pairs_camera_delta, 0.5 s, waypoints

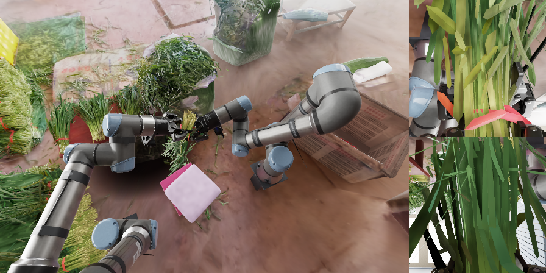R -95 -11 865, -90 44 6, 37 81 -45, 61. L -75 -42 825, 75 -1 66, -40 -80 44, 50. Camera 1347, 0 -48 -88

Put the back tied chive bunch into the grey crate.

R: position x=+0 y=+0 z=+0 rotation rx=-0.1 ry=+0.0 rz=-0.1 grip=-40 | L: position x=+1 y=+0 z=-1 rotation rx=-0.1 ry=-0.6 rz=-0.1 grip=+37
